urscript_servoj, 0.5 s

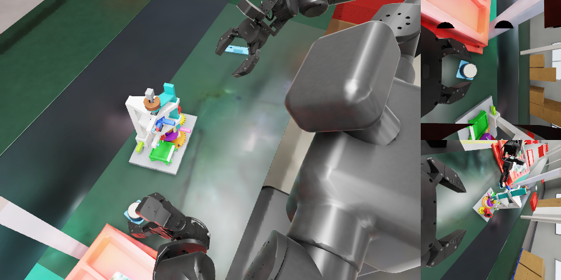R joints -74 -105 89 -125 -62 19 34, 398 -317 190, 40 57 -71, 82 -57 0, 108. L joints -17 62 -63 -127 72 3 61, 415 182 31, 76 1 -65, 2 -100 0, 74. Camera 101 321 886, 25 -46 -85, -88 -47 0
servoj([-1.2873, -1.8333, 1.5464, -2.1749, -1.0774, 0.3392, 0.5995]) # right
rq_move(0) # right
servoj([-0.2969, 1.0834, -1.1077, -2.2138, 1.2523, 0.0516, 1.0719]) # left
rq_move(80) # left

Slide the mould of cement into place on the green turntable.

servoj([-0.3120, 1.0526, -1.1061, -2.1587, 1.2532, 0.0596, 1.0422]) # left
rq_move(77) # left
